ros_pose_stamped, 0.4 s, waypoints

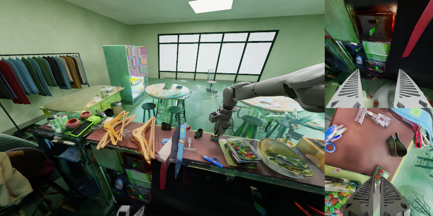R 522 -367 55, 13 -3 -99, 98 18 13, 20. L 213 204 -232, 76 0 -65, -1 -100 -1, 119. Base. Camera -106 27 597, 89 0 -46, 0 -100 0
right_pose: {position: {x: 0.5216, y: -0.3672, z: 0.0551}, orientation: {x: 0.640, y: 0.766, z: 0.033, w: 0.060}}
right_gripper: {position: 0.0195}
left_pose: {position: {x: 0.2126, y: 0.2042, z: -0.2316}, orientation: {x: -0.909, y: 0.009, z: -0.416, w: 0.003}}
left_gripper: {position: 0.1191}
base: {forward: 0.0000, left: 0.0000, turn_left: 0.000}

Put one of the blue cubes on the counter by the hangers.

right_pose: {position: {x: 0.5211, y: -0.3658, z: 0.0560}, orientation: {x: 0.639, y: 0.766, z: 0.034, w: 0.059}}
right_gripper: {position: 0.0212}
left_pose: {position: {x: 0.2126, y: 0.2042, z: -0.2315}, orientation: {x: -0.909, y: 0.009, z: -0.416, w: 0.003}}
base: {forward: -0.0001, left: 0.0000, turn_left: 0.000}
